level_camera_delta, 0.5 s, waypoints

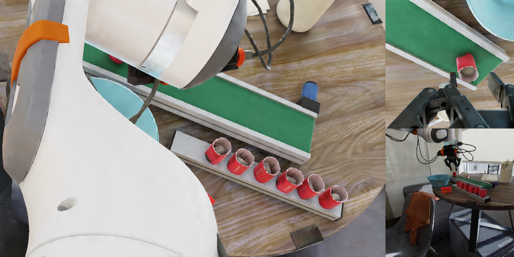R 100 611 450, -9 96 25, -95 -1 -31, 47. Camera 711, 28 85 45, 95 -31 0

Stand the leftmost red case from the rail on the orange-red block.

R614479407478470487508
